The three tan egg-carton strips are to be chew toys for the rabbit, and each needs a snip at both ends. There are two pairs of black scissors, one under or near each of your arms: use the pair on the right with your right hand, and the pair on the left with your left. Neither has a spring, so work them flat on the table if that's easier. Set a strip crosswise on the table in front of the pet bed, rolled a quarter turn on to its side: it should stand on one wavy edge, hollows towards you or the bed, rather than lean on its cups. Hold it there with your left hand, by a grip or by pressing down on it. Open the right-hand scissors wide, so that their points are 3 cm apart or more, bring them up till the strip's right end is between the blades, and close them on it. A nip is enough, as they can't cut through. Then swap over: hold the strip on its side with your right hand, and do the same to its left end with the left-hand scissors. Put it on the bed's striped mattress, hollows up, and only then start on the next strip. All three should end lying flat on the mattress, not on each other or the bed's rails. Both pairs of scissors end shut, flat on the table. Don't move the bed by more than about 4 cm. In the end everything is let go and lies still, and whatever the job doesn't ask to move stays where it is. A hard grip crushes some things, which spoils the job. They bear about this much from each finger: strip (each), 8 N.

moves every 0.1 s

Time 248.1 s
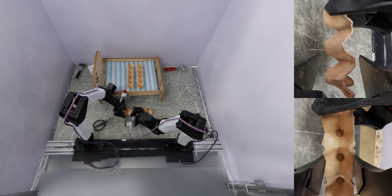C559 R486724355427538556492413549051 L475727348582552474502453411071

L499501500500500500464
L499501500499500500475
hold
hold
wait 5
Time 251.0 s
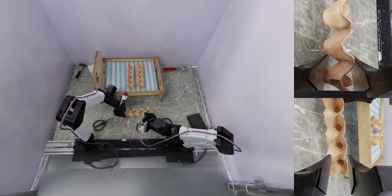C559 R506713341427540556501419559032 L476727347580557480500466406043

R535523498475509501500 L499508510523498509500
R541525499471511501500 L498512508526497510500
R542521498470512504500 L498511509528497511500
R540520495469510504500 L498510513530496510500
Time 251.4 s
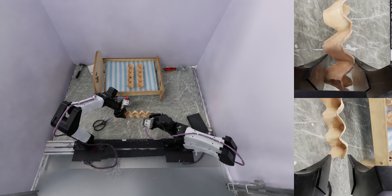C559 R518719343433551554511434575032 L476730347575565491500486401043

R538518493468509505500 L498510516530495510500
R535515491468508506500 L498513517528495509500
R531509490469507508500 L498515518527494508500
R528506489470506509500 L498520518521494505500
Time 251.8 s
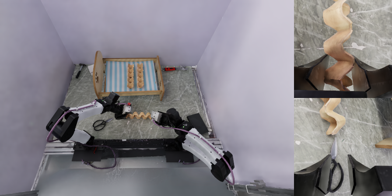C559 R532725344439563548526458587032 L476735347570572504498507400043

R525504488472505509500 L498522518516494503500
R515501488479501508500 L499515518512495501500
R510501487482499507500 L500510516510495501500
R508499489485498507500 L499505512508496501500
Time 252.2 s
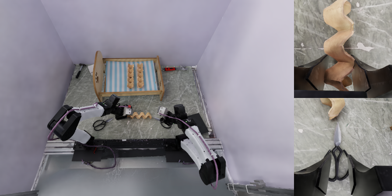C559 R540728343439569539536480591032 L476739349569571510500514401043

R509496493487499507500 L498503510507496501500
R509494497489500506500 L498503508506496501500
R504493496493498505500 L498503506505496501500
R502493496494498505500 L498502505504497501500
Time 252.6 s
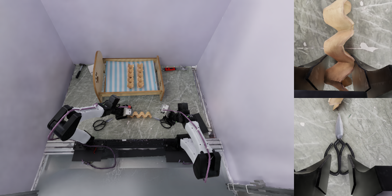C559 R544730342439572532539492592032 L476740350569571513501517402043

R503493497495499505500 L498501505503497501500
R504492499495500505500 L499499504
R505492499495501505500
R504492499495500504500
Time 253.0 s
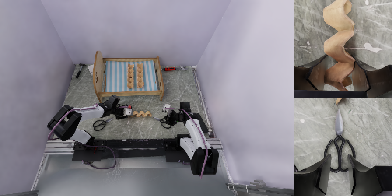C559 R547731342438573529540498591032 L475740351568571517503520402043

R501492498496500504500 L499500498
R498491499498499504500 L499500498
R497490499499499504500 L500500498
R497491499500499504500 L500500498
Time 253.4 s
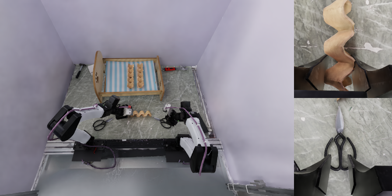C559 R547731341438574527540500592032 L475740351568571518504521402043

R497491500500499504500
R497491500500499504500 L500500498
R497492500500500503500 L500500498
R498495499 L500500498
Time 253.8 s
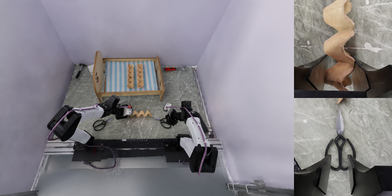C559 R547729341436572527540501592032 L475740351568571518504521402043

R499498499 L500500498
hold
hold
hold
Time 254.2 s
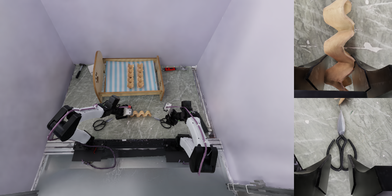C559 R546729341435571527540502592032 L475740351568572517504520402043

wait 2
R498507503
R496515506
R496522506
R498528503
R499529498
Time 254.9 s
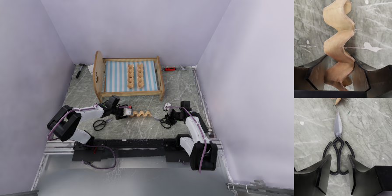C559 R546733343435571527540501592032 L475740351568572517504520402043

R499522499
R499519499
R499518498
R499520496
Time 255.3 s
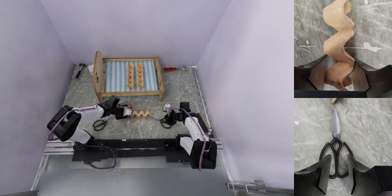C559 R546736344435570529540500591032 L475740351568572517503520402043

R499521495
R499521495
R499519495
R499515495
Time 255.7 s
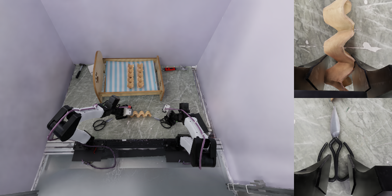C559 R546739344435571528540500591032 L475740351568572517503520402043

R499512495
R499511494
R499511493497500499500
R499511492497500499500
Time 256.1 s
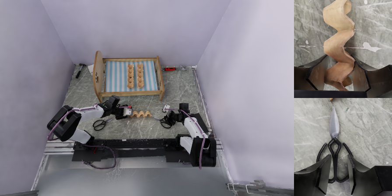C559 R546740344435570529540500592032 L475740351568572517503520402043

R500510493497500499500
R501506496
R501503500
R501501501
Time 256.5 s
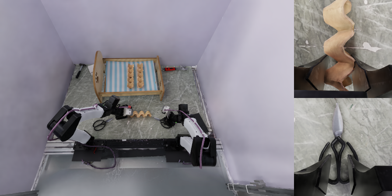C559 R546741343435571527540502592032 L475740351568572517503520402043

hold
hold
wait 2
R500501499
R500502499
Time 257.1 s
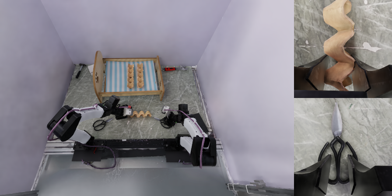C559 R546741343436571527540501591032 L475740351568572517503520402043

R500502499
hold
R500500501500500500540
R500500500500500500540
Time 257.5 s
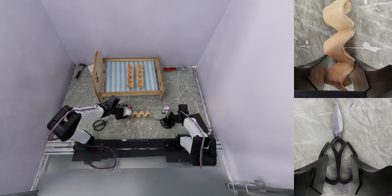C559 R546742343436571527540502591057 L475740351568572517503520402043

R501500500500500500540
R501501500500500500516
R501501499500500500511
R500500499
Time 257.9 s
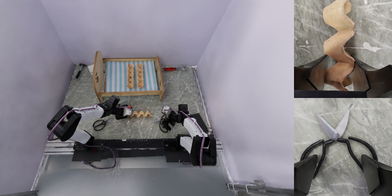C559 R546742343436571527540501592085 L475740351568572517503520402043

R500500499
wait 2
R497500500
R494499502
R492499503
R490499505
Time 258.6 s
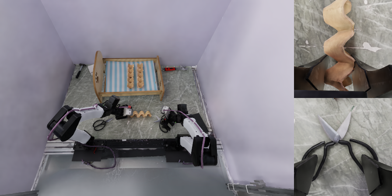C559 R544742343435572527539501592086 L475740351568572517503520402043

R490499507
R489499508
R490499508
R490498508
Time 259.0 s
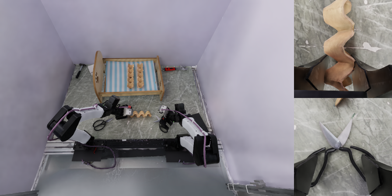C559 R541742344435572526538501592086 L475740351568572517503520402043

R490498508
R489498508
R489498509
R489498509
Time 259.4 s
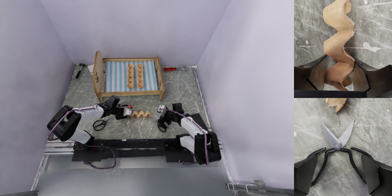C559 R538742345435571527538500592086 L475740351568572517503520402043

R490498509 L500500500500500501500
R490498508 L500500500500500502500
R492498507
R493498507
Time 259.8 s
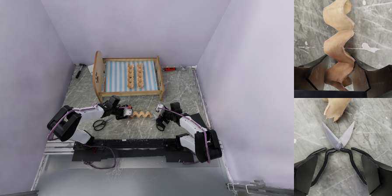C559 R535742347435571527539500592086 L475740350568572516503520402043

R492498507 L499500502
R493499506 L498500502
R495499505 L498500502
R498498504 L499500502
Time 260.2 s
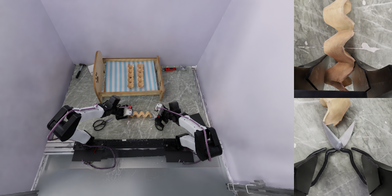C559 R534742348435571527539500592086 L475740350568572516502519402043

R499499503 L499501502
R499499503 L499501502
R500499502 L499501501
R500499502
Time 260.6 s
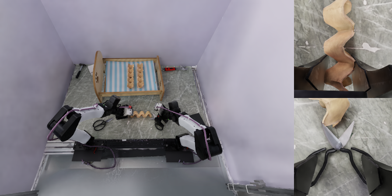C559 R533742348435571528540501592086 L475740351567572516503520402043

hold
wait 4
R500501500
R500503500
R500503500500499500494
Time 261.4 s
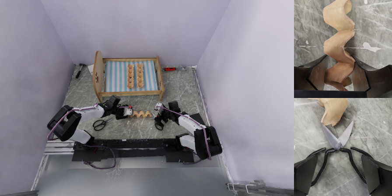C559 R534742348436572528541501591085 L475740351567573517503520402043

R500503500500499500494
R500503499500499500488
R500502497499499500488
R499502497499499501488
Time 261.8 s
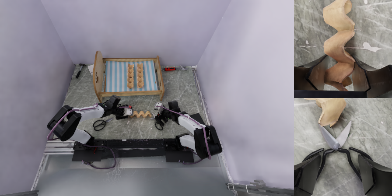C559 R534742349437572528541500591071 L475740351567573517503520402043

R499502496499499501488
R499502496499499501488
R499502496499499501488
R500502496499499501488
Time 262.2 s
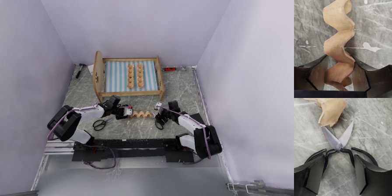C559 R534742349436572528541500591055 L475740351567573517503520402043

R500502496499499501488
R500502496499499500488
R500502496499499500488
R500502497499499500488
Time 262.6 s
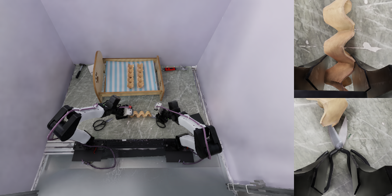C559 R533742349436571528540500592039 L475740351566573517503520402043

R501502498499500500488
R501502498499500500488
R501502498499500500489
R501502498499500500494
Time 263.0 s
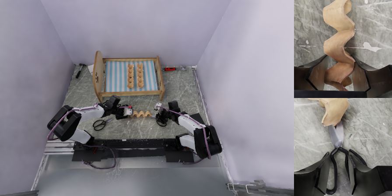C559 R533742349435571527540501592034 L475740351566573517503520402043

R500502498499500499494
R500502498499500500494
R501502498499500500504
R501502498
R500502498
R500502498
R500502498
R500502498
R500502498
R500502498
R500502498
R500502498
R500502498
R500502498
R500499498499500500514
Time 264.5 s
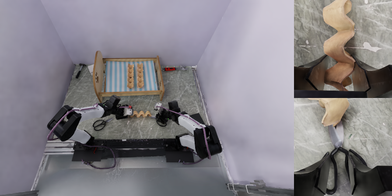C559 R533742349435571527540501592035 L475740351566573517503520402043

R500496498
R501496498499500499496
R502496501501501498488
R502496502501501498512
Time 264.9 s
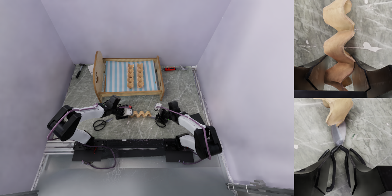C559 R533742347434571525538503592037 L475740351566573517503520402043

R502496503501502498521
R503496505502502498515
R504497507502503498500
R504497507502503498500
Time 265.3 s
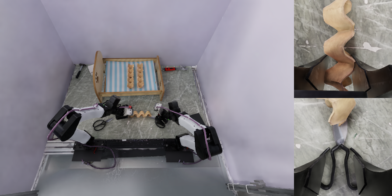C559 R533742347434571524538504592054 L475740351566573517503520402043

R503497507502502498500
R502496506502502499500
R505497505502499499500 L498497501
R508498503502497500500 L497494502
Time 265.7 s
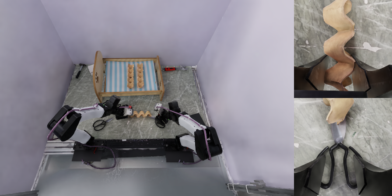C559 R534742347436572525539503592054 L475740351566573517503520402043

R510498502502494500500 L491494505496500500500
R510499501502492501500 L487494507494500500500
R507499499501491501500 L485494510494500500500
R503499498501491502500 L486497508494501500500
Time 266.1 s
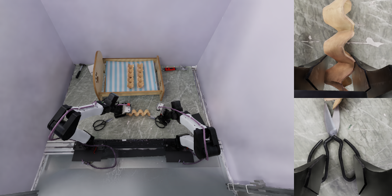C559 R538742347436573524537502593054 L472739353567573514504515401043

R501499498501492502500 L488500503494502501500
R501499498501493502500 L489500503494502501500
R501499498500494502500 L490499504495502500500
R502499498500494502500 L490498505495501500500
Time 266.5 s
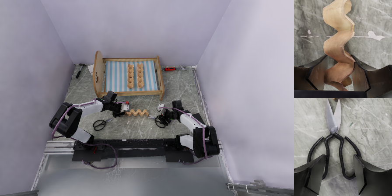C559 R539742347435573522533501595054 L469739354566575509503509400043

R502499498500495502500 L491498504495501500500
R500499499500495502500 L494497502497501500500
R499499499500496502500 L496497501
R498499499500497502500 L497497501
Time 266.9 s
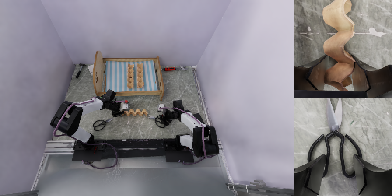C559 R540742347435573520530501595054 L468739354566575506502506400043

R498499500500498502500 L497497502
R498499500500498502500 L497497503
R498499500500498502500 L497497503
R498499500 L498497503
